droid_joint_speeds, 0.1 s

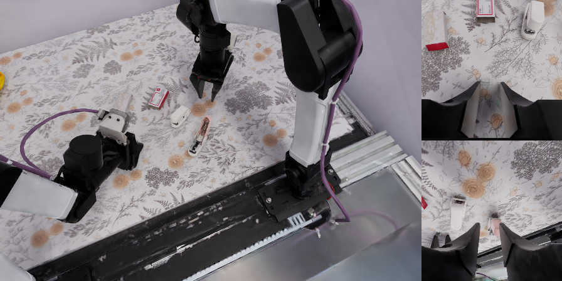R joints 14 105 80 -65 0 58, 302 -194 89, 2 -1 -100, -68 -73 -1, 31. L joints -45 105 23 58 1 -3, 281 28 23, 65 -65 -39, -71 -71 1, 31. Camera -124 -12 690, 43 -19 -88, -41 -91 0

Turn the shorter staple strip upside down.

[0.00, 0.00, 0.00, 0.00, 0.00, 0.00, 0.65, 0.00, 0.01, 0.00, -0.01, -0.02, 0.02, 0.65]
